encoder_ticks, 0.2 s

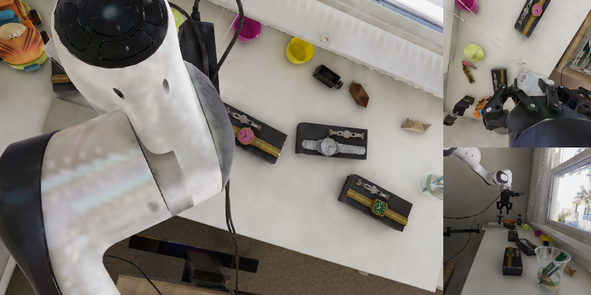R joints 27 2 7 -106 -2 108 -71, 476 314 147, 0 -2 -100, -96 -28 1, 60. Camera 388 282 709, 11 -19 -98, 19 -96 21
2354,2073,2132,838,2027,3280,1242,60

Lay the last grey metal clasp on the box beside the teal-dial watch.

2353,2039,2132,803,2039,3287,1235,60
